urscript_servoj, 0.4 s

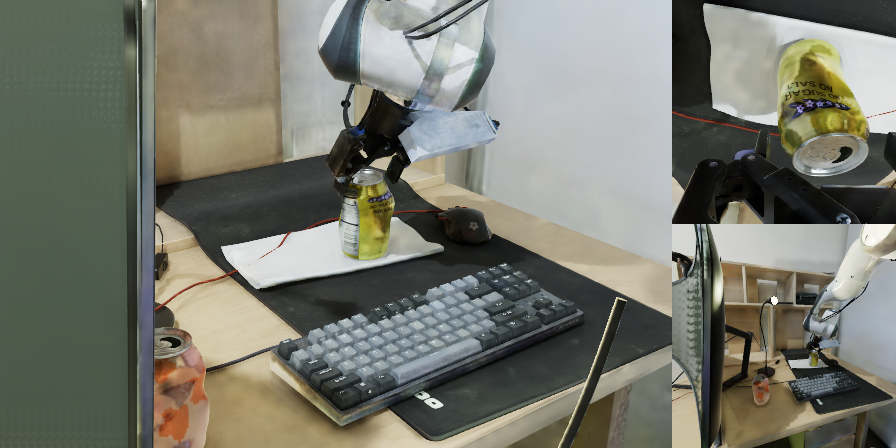R joints 19 36 -12 -109 46 171 -41, 730 51 112, 47 7 -88, -13 99 1, 88. Camera -197 609 484, 81 -45 -37, -48 -87 0
servoj([0.3333, 0.6297, -0.2139, -1.8985, 0.7963, 2.9829, -0.7192])
rq_move(1)

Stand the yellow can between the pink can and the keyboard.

servoj([0.3269, 0.6542, -0.1989, -1.8802, 0.8055, 3.0204, -0.7235])
rq_move(0)
